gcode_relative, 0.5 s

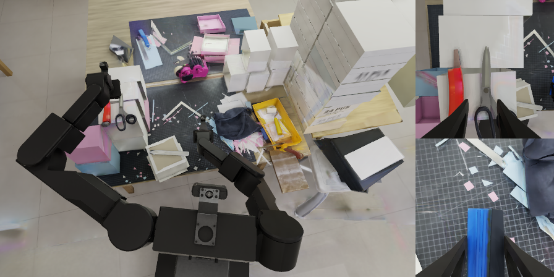R 539 64 67, 47 4 -88, 12 -99 2, 44. L 509 436 411, 33 8 -94, 25 -97 1, 34. Camera -84 -2 1266, 45 3 -89, 10 -99 2

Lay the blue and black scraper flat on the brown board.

T1 G91 G1 X-28.4 Y-57.3 Z13.7 A0.2 B-0.4 C1.5 S39.5
T2 G91 G1 X0.0 Y0.0 Z0.0 A0.0 B0.0 C0.0 S34.8
